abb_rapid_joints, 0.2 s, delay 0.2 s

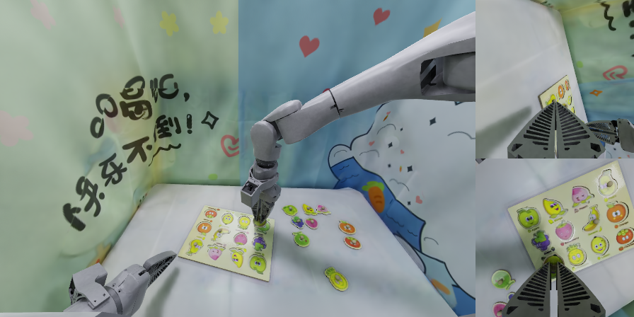R joints 42 -27 -127 -112 23 -20 56, 288 -54 68, 0 0 -100, 62 79 0, 11. L joints 135 -3 -34 -147 -102 47 14, 156 220 69, 80 -34 -50, 38 -35 85, 0. Base. Camera -119 25 584, 84 0 -54, 0 -100 0
T_ROB_R: MoveAbsJ [42.1,-27.1,-127.5,-111.7,22.7,-19.8,56.4], vmax, fine, tool0;
T_ROB_R: g_MoveTo 10.6;
T_ROB_L: MoveAbsJ [135.3,-3.2,-33.6,-146.6,-101.6,46.8,14.5], vmax, fine, tool0;
T_ROB_L: g_MoveTo 0.0;
Set_base [0.0,0.0,0.0];

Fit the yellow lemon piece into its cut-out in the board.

T_ROB_R: MoveAbsJ [38.8,-19.7,-124.9,-101.0,19.6,-9.9,59.5], vmax, fine, tool0;
T_ROB_R: g_MoveTo 6.2;
Set_base [0.0,-0.1,0.0];
